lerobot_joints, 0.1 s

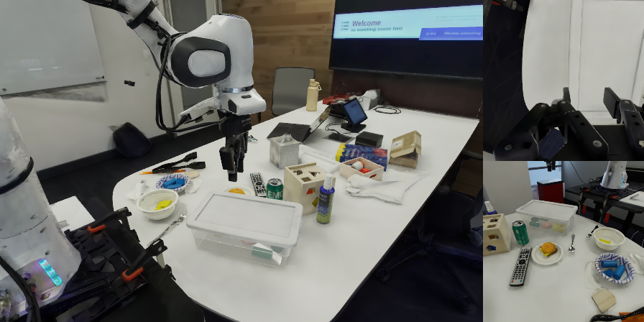R joints -2 -3 -20 -146 -4 143 45, 419 -162 312, -1 0 -100, 90 44 -1, 46. Camera 13 -581 631, 64 63 -44, 69 -72 -2
{"j1.pos": -1.7, "j2.pos": -3.4, "j3.pos": -19.8, "j4.pos": -146.1, "j5.pos": -4.2, "j6.pos": 142.5, "j7.pos": 44.6, "grip.pos": 53}

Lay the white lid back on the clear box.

{"j1.pos": -1.6, "j2.pos": -4.2, "j3.pos": -19.7, "j4.pos": -146.4, "j5.pos": -4.3, "j6.pos": 142.3, "j7.pos": 44.7, "grip.pos": 53}
